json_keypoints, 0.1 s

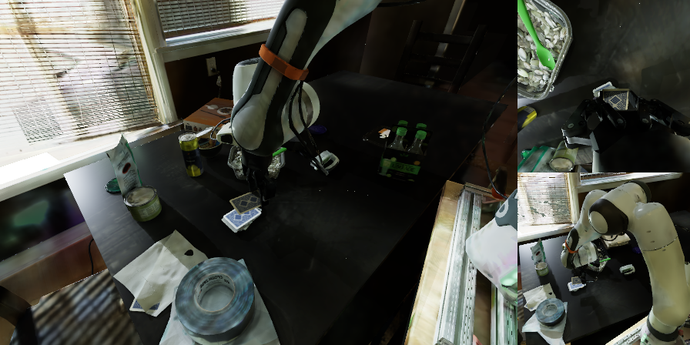R 520 98 68, 0 0 -100, -91 41 0, 62. Camera 205 496 530, 49 -63 -60, -80 -60 -3
{"arm": {"points": [519.9, 97.9, 188.3, 557.1, 81.2, 68.3, 482.6, 114.6, 68.3]}}

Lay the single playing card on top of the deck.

{"arm": {"points": [530.0, 108.7, 170.4, 562.7, 93.1, 50.4, 497.5, 123.3, 50.3]}}
